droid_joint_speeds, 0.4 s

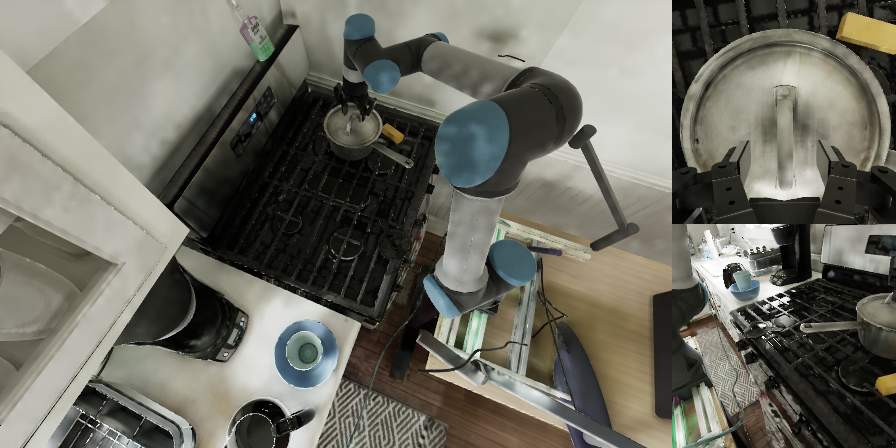R joints -224 -69 91 -112 -90 54, 539 -329 180, 0 -1 -100, -99 13 0, 50. Camera 297 397 967, 16 -39 -90, -92 -39 0

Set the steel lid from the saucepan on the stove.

[0.00, 0.00, -0.01, 0.01, 0.00, 0.00, 1.00]
